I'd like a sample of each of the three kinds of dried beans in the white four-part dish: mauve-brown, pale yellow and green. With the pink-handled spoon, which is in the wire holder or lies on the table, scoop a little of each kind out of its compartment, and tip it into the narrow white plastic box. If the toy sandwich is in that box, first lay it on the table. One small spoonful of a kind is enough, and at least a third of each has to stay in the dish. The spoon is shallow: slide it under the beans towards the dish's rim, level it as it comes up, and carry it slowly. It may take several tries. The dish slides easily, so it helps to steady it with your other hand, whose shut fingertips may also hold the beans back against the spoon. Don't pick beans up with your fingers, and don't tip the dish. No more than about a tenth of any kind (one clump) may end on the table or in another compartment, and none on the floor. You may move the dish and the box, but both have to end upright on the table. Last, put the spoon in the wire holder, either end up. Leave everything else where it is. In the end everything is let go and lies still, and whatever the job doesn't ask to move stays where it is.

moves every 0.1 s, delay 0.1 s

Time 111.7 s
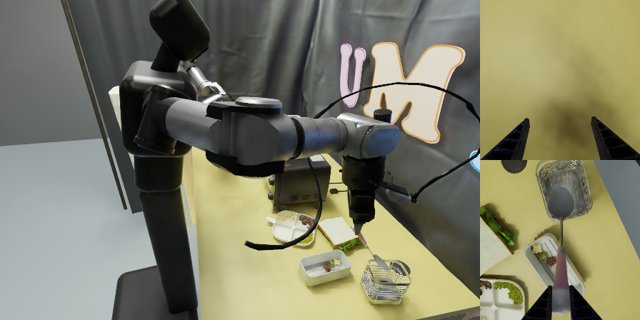C531 R578629366523597499472505404017e506546346 L483655546521594526578500437060e429550564

R513527498
R510525498
R509520497
R509518498
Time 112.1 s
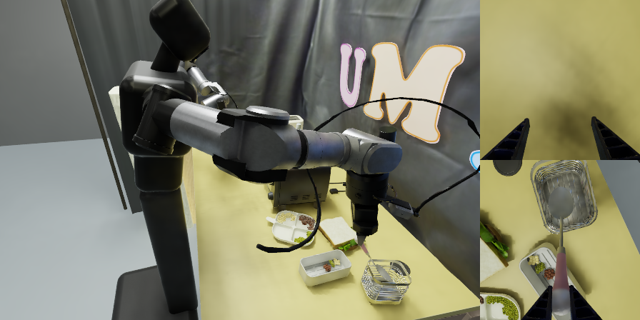C531 R582637366523597499472505404017e509551349 L483655546521594526578500437060e429550564

R507517498
R506513498
R503508498
R502507498
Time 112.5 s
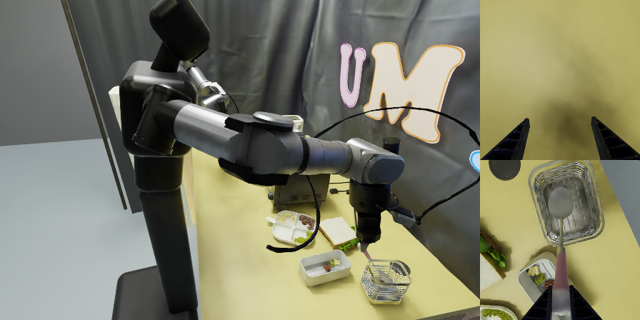C531 R585643366523597499472505404017e511555352 L483655546521594526578500437060e429550564

R503507499
R503508500
R503507499
R503507499
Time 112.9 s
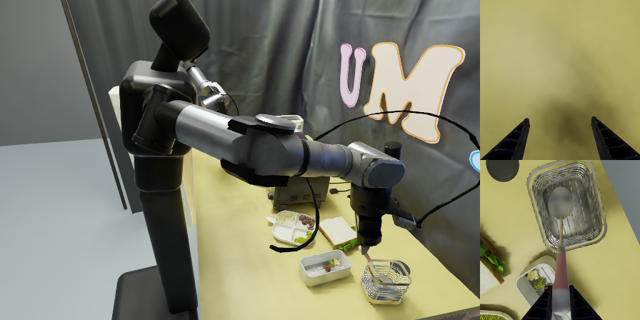C531 R586646366523597498472505404017e512557354 L483655546521594526578500437060e429550564

R503507499
R502505499
R500502499
hold
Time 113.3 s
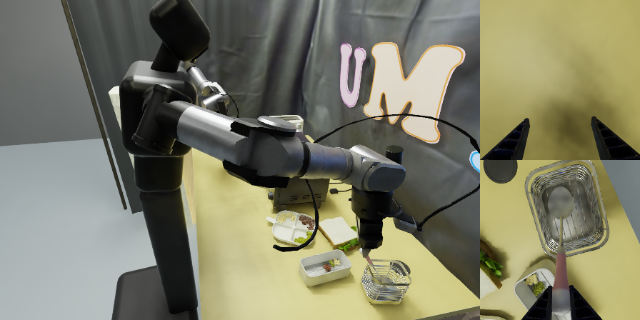C531 R587647366523597498472505404017e513558355 L483655546521594526578500437060e429550564

hold
hold
R500501500500500500528
R500500500500500500528
R500500500500500500521
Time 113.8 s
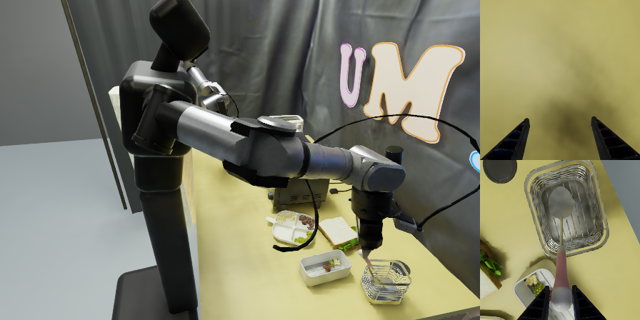C531 R587647365523597498472505404041e513558355 L483655546521594526578500437060e429550564

hold
hold
hold
hold
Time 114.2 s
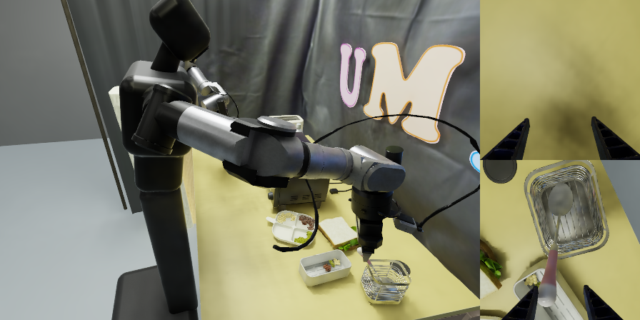C531 R586646365523597498471505404044e512555353 L483655546521594526578500437060e429550564

R495483501
R491465501
R485460505
R479465510
R473469512
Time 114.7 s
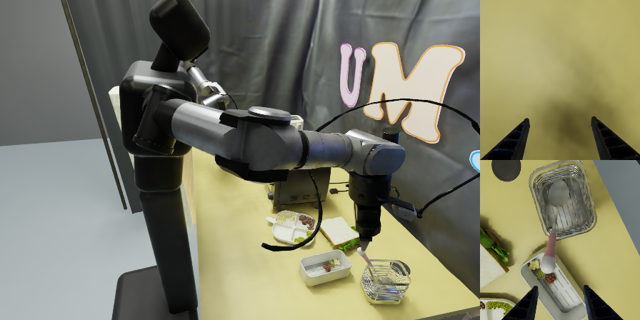C531 R580633366523597498470505405044e508549348 L483655546521594526578500437060e429550564

R471469513
R483482509
R496495505
hold
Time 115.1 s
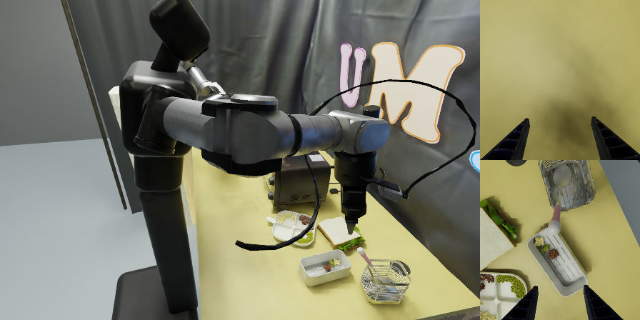C531 R573625370523597498471505404044e503543342 L483655546521594526578500437060e429550564

hold
hold
hold
hold
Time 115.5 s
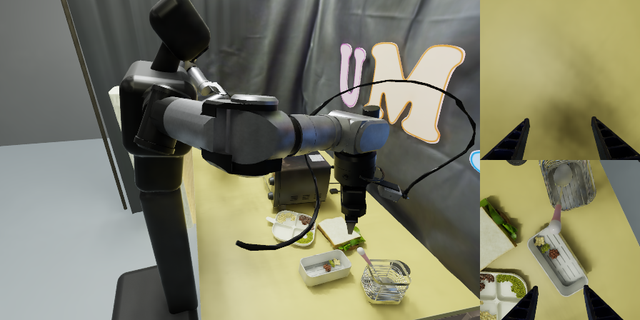C531 R573625370523597498471505404044e503543343 L483655546521594526578500437060e429550564

hold
hold
hold
hold
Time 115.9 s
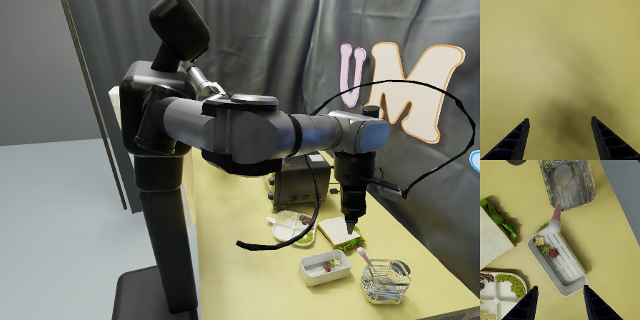C531 R573625370523597498471505404044e503543343 L483655546521594526578500437060e429550564

hold
hold
hold
hold
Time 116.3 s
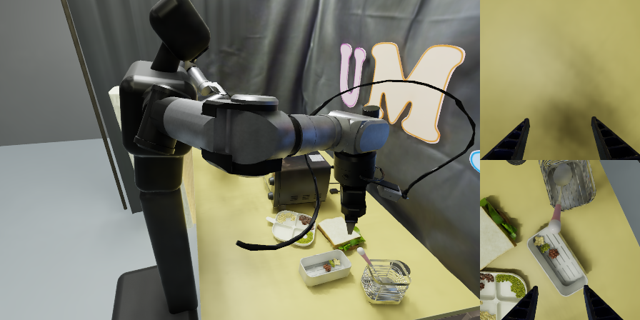C531 R573625370523597498471505404044e503543343 L483655546521594526578500437060e429550564

done
